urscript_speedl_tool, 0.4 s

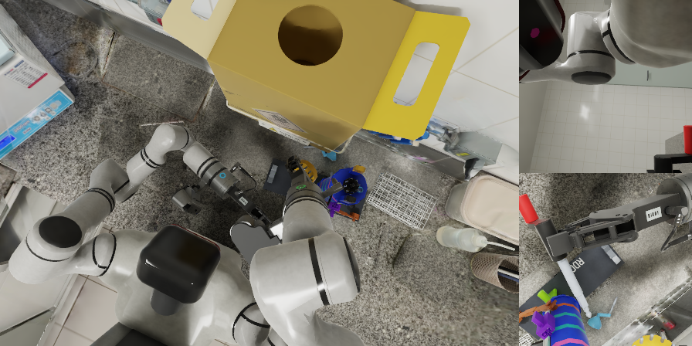R 85 566 59, 12 93 36, -54 -24 81, 50. L 37 633 -61, 72 -13 -68, 6 99 -13, 16. Camera 933, 0 99 11, 100 0 0

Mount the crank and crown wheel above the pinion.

speedl(in_tool([-0.051, -0.037, -0.008, -0.27, -0.11, -0.20]), a=5) # right
rq_move(224) # right
speedl(in_tool([-0.042, -0.021, 0.106, 0.06, -0.19, 0.13]), a=5) # left
rq_move(255) # left
